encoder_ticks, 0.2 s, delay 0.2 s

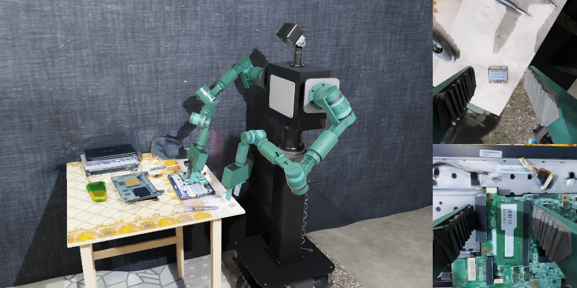R joints -27 100 28 -38 31 79 60, 506 -32 38, 32 -3 -95, -1 -100 3, 58. L joints 36 60 -23 -105 -57 87 -20, 384 233 51, 10 -20 -97, -88 -48 1, 52. Camera 991 1676 867, -32 -88 -34, -94 34 0
1738,3190,2372,1613,2402,2942,2735,58,2453,2729,1783,848,1397,3040,1820,52

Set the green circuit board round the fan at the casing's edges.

1738,3190,2372,1613,2402,2941,2735,71,2453,2729,1783,848,1397,3040,1820,50
